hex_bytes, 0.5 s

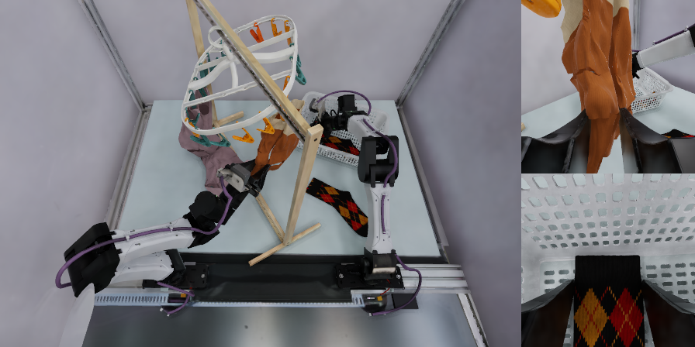R 198 942 757, -73 58 36, 44 0 90, 72. L -5 658 428, 60 -32 73, 78 6 -62, 27. Camera 967, -1 86 51, 100 2 0

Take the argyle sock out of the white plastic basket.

9C384C55A7FC9208C9A1A800800800800800800D59
